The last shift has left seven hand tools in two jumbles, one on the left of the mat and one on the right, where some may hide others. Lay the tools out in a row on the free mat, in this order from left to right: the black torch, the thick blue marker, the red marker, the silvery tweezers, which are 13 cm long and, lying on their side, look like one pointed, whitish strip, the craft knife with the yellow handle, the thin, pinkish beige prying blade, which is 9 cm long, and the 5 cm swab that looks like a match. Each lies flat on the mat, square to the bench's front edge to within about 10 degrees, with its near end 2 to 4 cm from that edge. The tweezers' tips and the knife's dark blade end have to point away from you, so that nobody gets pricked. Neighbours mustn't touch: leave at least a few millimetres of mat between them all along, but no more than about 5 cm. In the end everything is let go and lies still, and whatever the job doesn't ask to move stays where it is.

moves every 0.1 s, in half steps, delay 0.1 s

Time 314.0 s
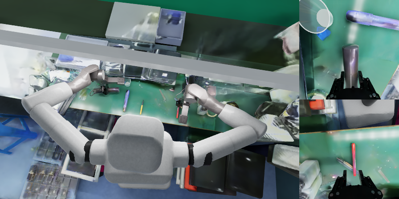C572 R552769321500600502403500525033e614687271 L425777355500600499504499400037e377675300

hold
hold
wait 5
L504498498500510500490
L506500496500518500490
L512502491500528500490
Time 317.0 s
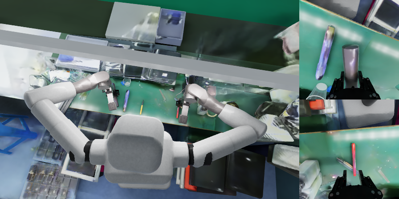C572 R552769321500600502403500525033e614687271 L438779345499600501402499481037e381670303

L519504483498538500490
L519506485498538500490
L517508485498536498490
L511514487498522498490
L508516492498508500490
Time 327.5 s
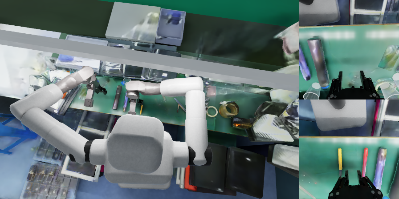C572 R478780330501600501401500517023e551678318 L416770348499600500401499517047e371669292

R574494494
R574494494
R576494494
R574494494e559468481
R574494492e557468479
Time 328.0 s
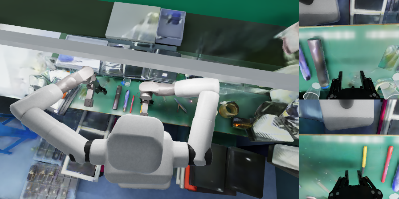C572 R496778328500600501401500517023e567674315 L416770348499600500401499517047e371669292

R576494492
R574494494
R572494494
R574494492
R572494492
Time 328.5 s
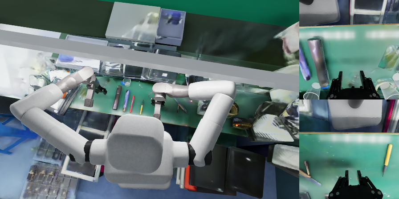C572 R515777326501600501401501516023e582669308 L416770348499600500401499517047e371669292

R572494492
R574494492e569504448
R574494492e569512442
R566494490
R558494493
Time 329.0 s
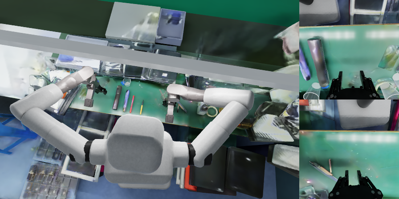C572 R533776324501600501401501516023e597668297 L416770348499600500401499517047e371669292

R550496495
R540496496e536514458
R528496496e528518464
R520498497
R518498497
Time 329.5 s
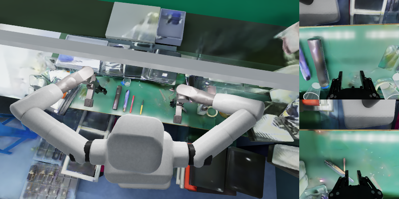C572 R543775323501600501401501517023e605670288 L416770348499600500401499517047e371669292

R518498497
R516498497
R516498499
R516498499
R514498499
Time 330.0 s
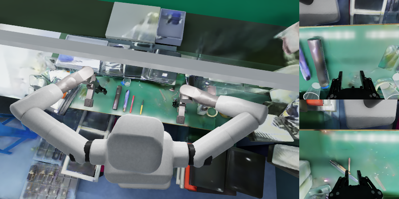C572 R547775322501600501401501517023e608671284 L416770348499600500401499517047e371669292

R508500500e509510485
Re507510490
hold
hold
hold
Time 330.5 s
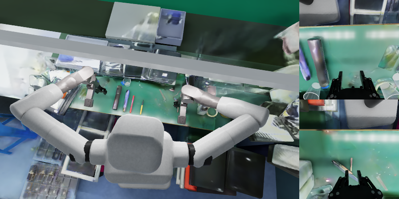C572 R549775322501600501401500517023e609672282 L416770348499600500401499517047e371669292

hold
R500512500502502500500
R500528500500504502500
R500542494
R504550496500504500500
R502542494
R500532494
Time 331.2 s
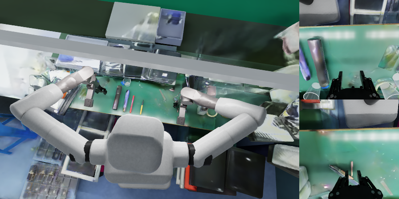C572 R549783322500600502402499520023e608675283 L416770348499600500401499517047e371669292

R500522498e498522504
R500518498e500520500
R498510498498502500478
R500504498498500500478
R498502498500500500489
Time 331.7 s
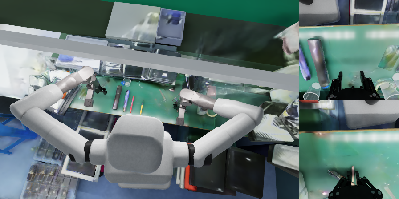C572 R549787322500600502402500520009e608678284 L416770348499600500401499517047e371669292

hold
hold
hold
R500492500
R500484500
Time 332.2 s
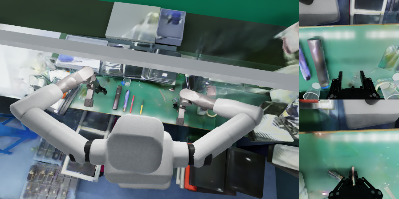C572 R549787322500600502402500520005e608678284 L416770348499600500401499517047e371669292

R500468500
R500456502
R498470506
R498488506
hold
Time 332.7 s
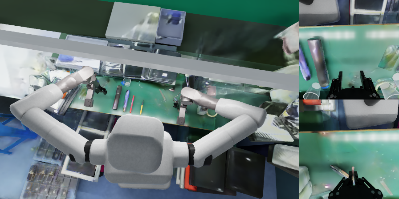C572 R549781321500600502402500520005e609676283 L416770348499600500401499517047e371669292

hold
R476498497
R450498495
R429498490
R425498490
R425498488500496500497
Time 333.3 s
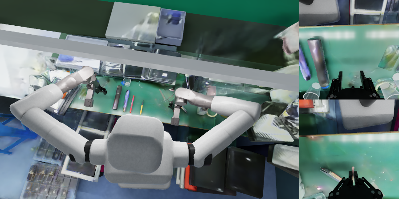C572 R539780321500600502402500521005e605676289 L416770348499600500401499517047e371669292

R452500493
R451500491
R437500491
R423498490498496500497e441494553
R450498493e456486538
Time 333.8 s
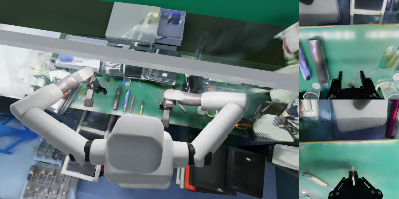C572 R524780318500600502402500520005e595678299 L416770348499600500401499517047e371669292

R452498499
R440500495
R429498490
R450500493500496502497
R460508494e457490522
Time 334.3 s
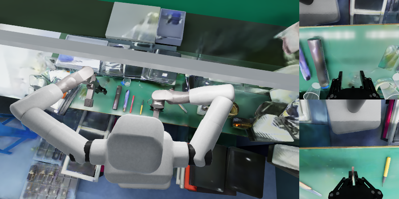C572 R509780316500600501402500518005e583678309 L416770348499600500401499517047e371669292

R464514496e453490523
R470514498
R474512499
R484508497
R494510498
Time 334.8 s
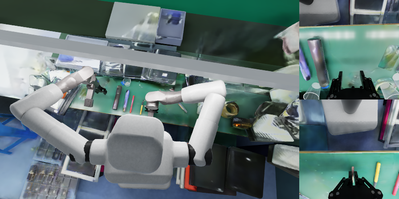C572 R502783316500600501402500517005e574678313 L416770348499600500401499517047e371669292

R498514500e486492505
R500516500e484492507
R502514504
R502514504
R500512502
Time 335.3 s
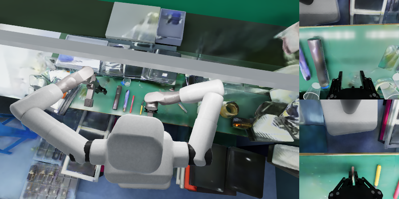C572 R501786316500600501402499518005e572677314 L416770348499600500401499517047e371669292

R500510500
R500506500500500500514
R500502500500500500514
R500500500502500500510
hold
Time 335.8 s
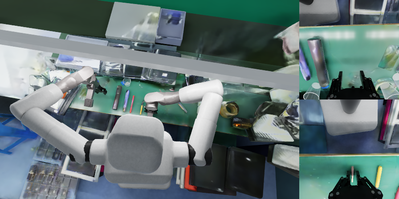C572 R501787316499600502402499518016e572678314 L416770348499600500401499517047e371669292

hold
hold
hold
R504478500500502498500
R506454502500504500500
R511454509500520504500
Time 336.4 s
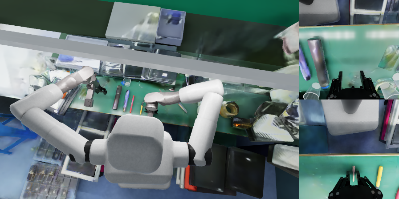C572 R502785315501600501402500518017e573677313 L416770348499600500401499517047e371669292

R523470515500536504500
R529486514500540504500
R529492514500540504500
R529494512498540504500
R527494513498540504500
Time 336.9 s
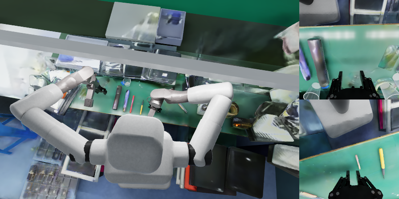C572 R508779318498600501412498548017e582675309 L416770348499600500401499517047e371669292

R527496513500540504500
R527496513500540504500
R529494510498540504500
R529494512500540506500
R529496512500540506505
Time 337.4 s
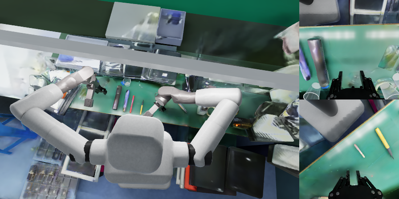C572 R516778322496600502435496576017e591678303 L416770348499600500401499517047e371669292

R529496510498540504505
R529494512500540504500
R529494514500540504500
R529496512498540504500
R529496512500540504500
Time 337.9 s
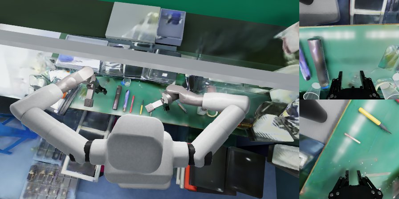C572 R524778325493600503466495594021e599681296 L416770348499600500401499517047e371669292

R529496512500540504500
R529496510498538504500
R529494512500540504500
R531494514500540504500
R531496512498540504500
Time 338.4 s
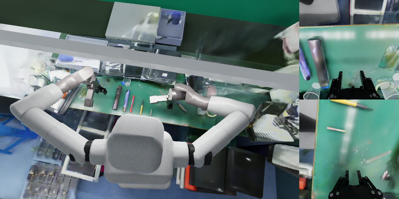C572 R532777328492600505502495600021e605685288 L416770348499600500401499517047e371669292

R531496512498540504500
R531496512500540504505
R531498512500540504505
R531498512498540504500
R533498512498540502500
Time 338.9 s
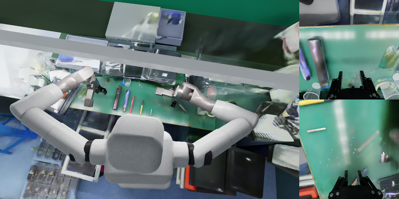C572 R539776331490599508537496593025e609689281 L416770348499600500401499517047e371669292

R533496512500540502500
R531496512500536502500
R525496511500522500500
R520496507500518500500
R518496507500520502500
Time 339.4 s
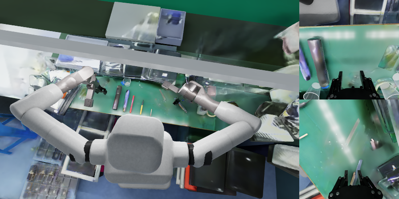C572 R546775333491599510562498578026e611689277 L416770348499600500401499517047e371669292

R519496509500520502500
R516498507500518500500e504486498
R514498505500518500500e504480500
R519494509500518500500
R515496509500514500500
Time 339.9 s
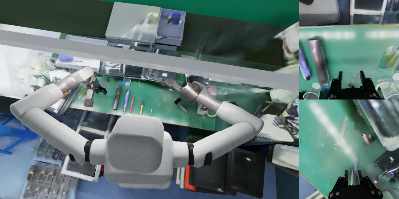C572 R549775334491599510574500568026e612688275 L416770348499600500401499517047e371669292

R508498506502506500500
hold
hold
hold
hold
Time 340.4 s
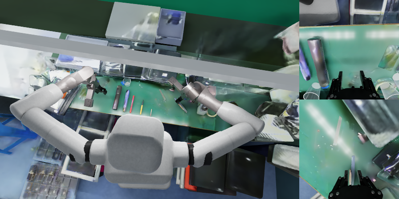C572 R551775335491599511578500563026e612688275 L416770348499600500401499517047e371669292

R502512502
R502526504500502500500
R504540502
R502548502
R500540500e491496519
R498530500e491492521
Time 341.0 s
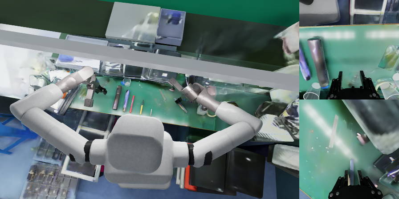C572 R551783336491599512578500562026e611689276 L416770348499600500401499517047e371669292

R500518504
R498514504
R498508500500502500475
R500504498498502500475
R500500500498500500487
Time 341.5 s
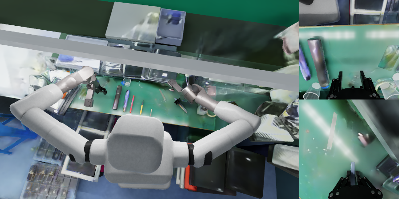C572 R551787337491599512579500562014e610689278 L416770348499600500401499517047e371669292

R498500500500500500490
R498500500500500500490
R498500500500500500490
R498492500
R498484500
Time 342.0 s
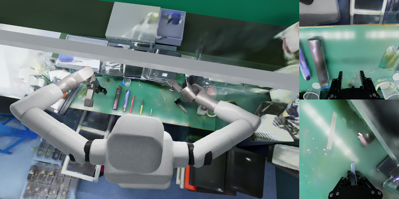C572 R551786336491599511579500561012e610688278 L416770348499600500401499517047e371669292

R500466502e504474500
R502456504e506468498
R504468508
R504488504
R504500498
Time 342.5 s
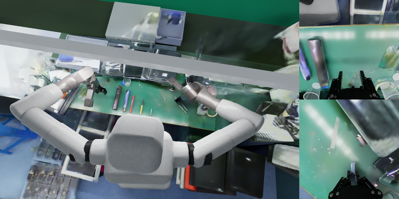C572 R550780337491599511579500562012e611685278 L416770348499600500401499517047e371669292

R504502498
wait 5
R490500499500490500490
R480500497500482500490
R464498494500472500490
R458498492500464500490
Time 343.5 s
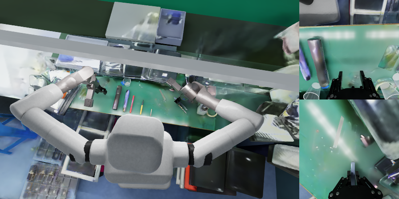C572 R549780336491599511575500566012e611684279 L416770348499600500401499517047e371669292

R453498491500462500490e480474537
R453500491500462500490e476470541
R454498495500460500490
R454498495500460500490
R456498494502462498490
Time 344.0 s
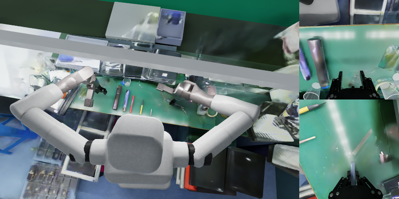C572 R537780334487599506545500589012e605679288 L416770348499600500401499517047e371669292

R454498493500462500490
R452498493500460500490
R456500494500460498490
R456500492500460500490
R456498494500462500490
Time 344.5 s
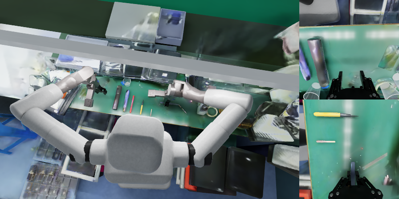C572 R525780332486599502511500599012e597674298 L416770348499600500401499517047e371669292

R458498494500462498490
R456500494502462498490
R456500492502462500490
R454500493500460500490
R456500494500460498490
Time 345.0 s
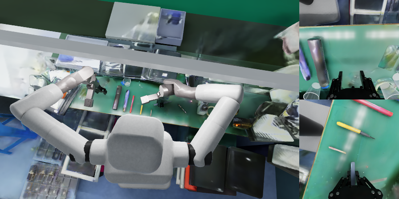C572 R513780330486599497477500597012e587671306 L416770348499600500401499517047e371669292

R456500494500462498490e457502524
R456500492500462500490e461506522
R451500491500462502490
R451500491500460500490
R454500493500460500490
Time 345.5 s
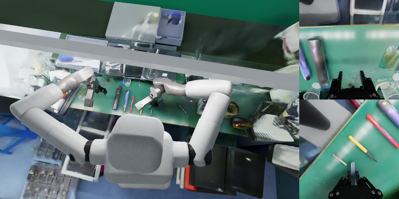C572 R502780328488599492444500583012e575670312 L416770348499600500401499517047e371669292

R456500494500462500490
R456500494500462498490
R454500493502462498490
R452500493502462500490e453514513
R453500491500460500490e457518510
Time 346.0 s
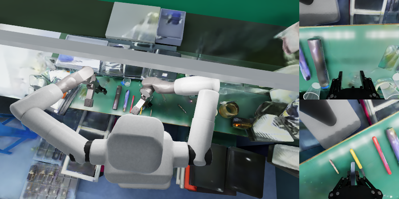C572 R491780326492599489419500558012e562669316 L416770348499600500401499517047e371669292

R451500489498462500490
R449500491500462500490
R452500493500462500490
R470500494500478500490e476520503
R476508495500484500490e484526503
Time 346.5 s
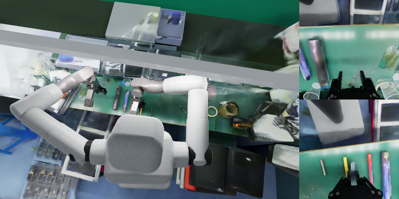C572 R480780324496599487404500529012e551672318 L416770348499600500401499517047e371669292

R476516493498482502490
R476514493500484500490
R488514497500492500490
R496516498
R500518500e504526500
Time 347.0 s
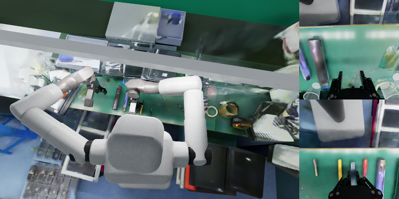C572 R475783323497599487402500518012e547676318 L416770348499600500401499517047e371669292

R498516498e504528500
R496514496
R498510498
R498508500
R498504500500500500514
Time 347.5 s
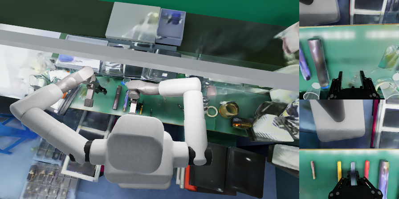C572 R475786323497599486402500518012e547680318 L416770348499600500401499517047e371669292

R498500500500500500514
R498500498500500500511e504510500
Re504510500
hold
hold
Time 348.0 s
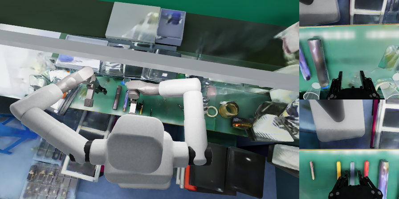C572 R475786323497599487402500518024e547681318 L416770348499600500401499517047e371669292

hold
R504478500
R506458500500498500500
R530460506504488502500
R558476507504482502500
R566486506504482500500
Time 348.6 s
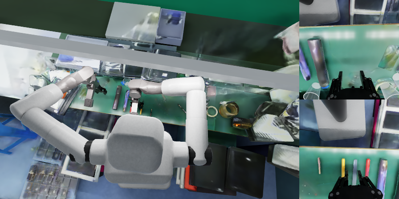C572 R477781323497599487401499514025e550678318 L416770348499600500401499517047e371669292

R566490506504482500500
R570492504504480502500
R572494506504480502500
R572492504504480500500
R572492504506480500500
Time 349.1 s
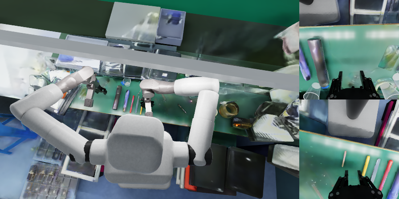C572 R497779323499599490400498494025e566672315 L416770348499600500401499517047e371669292

R570494504506482502500
R572494504504482502500
R574492504504480500500
R570492504504480500500
R568494504504480502500e564504464
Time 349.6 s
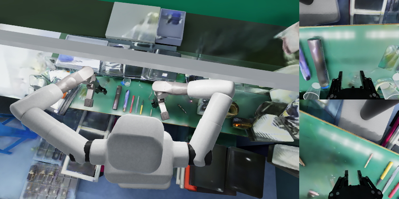C572 R515778324500600493403498475025e580668309 L416770348499600500401499517047e371669292

R572494504504480502500e568512458
R568494502504482502500
R566494502504482502500
R570492504504482502500
R570494504504482502500
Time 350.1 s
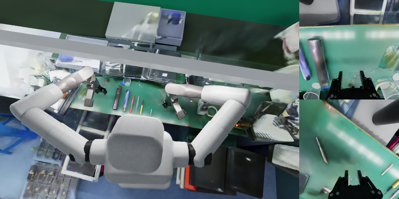C572 R531777324500600497409498458025e593669300 L416770348499600500401499517047e371669292

R566494504504484500500
R556494503504486500500
R546494503504488502500
R536494504502490502500
R526496503502494502500
